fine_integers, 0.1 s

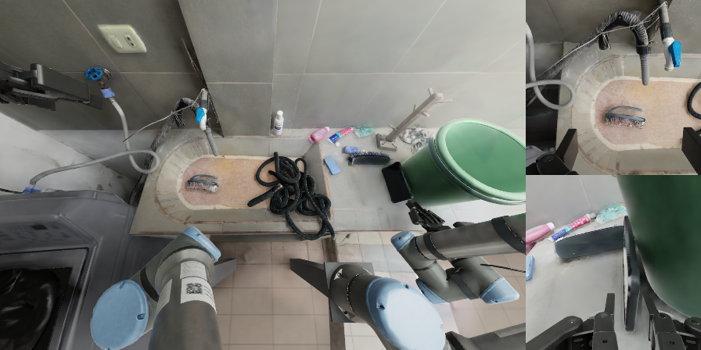R 288 -618 82, 92 9 -39, 0 -97 -24, 26. L 375 357 517, 46 -2 -89, 1 -100 3, 87. Camera 120 -1 750, 41 0 -91, 0 -100 0
28811,-61787,8194,-24500,2028,-16068,2562,37466,35694,51718,30302,250,7414,8735

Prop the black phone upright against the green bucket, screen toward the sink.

28172,-61300,9263,-24506,2050,-16046,6425,37467,35695,51722,30302,250,7414,8741
